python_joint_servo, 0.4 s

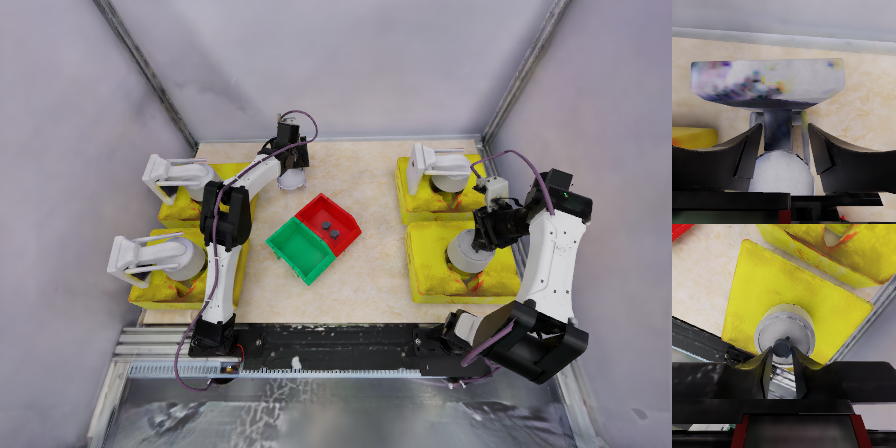R joints -28 71 71 -76 -25 -48, 212 -364 189, 39 27 -88, 41 -91 -10, 30. L joints -18 137 113 -17 -16 -15, 603 156 65, 77 6 -64, 8 -100 1, 68. Camera -111 -23 857, 49 3 -87, 0 -100 -3
right.servo_j([-0.492, 1.235, 1.236, -1.326, -0.436, -0.842])
right.gripper.move(0.030)
left.servo_j([-0.306, 2.398, 1.970, -0.294, -0.287, -0.256])
left.gripper.move(0.068)

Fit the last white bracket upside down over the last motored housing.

right.servo_j([-0.489, 1.251, 1.241, -1.317, -0.435, -0.839])
right.gripper.move(0.000)
left.servo_j([-0.305, 2.397, 1.947, -0.274, -0.310, -0.254])
left.gripper.move(0.067)
